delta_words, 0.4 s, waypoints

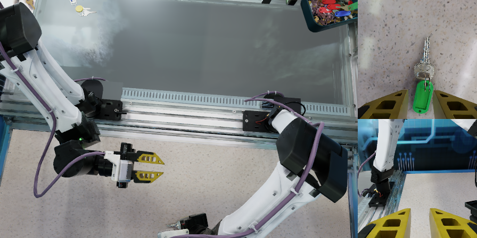R -47 550 -3, 100 1 -8, -8 2 -100, 15. L 23 709 -177, -30 95 -4, -17 -1 98, 22. Camera 752, 0 98 20, 100 0 0

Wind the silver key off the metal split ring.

R close 1 L right 1 down 6 away 4 tipaway 1 tipright 1 open 1
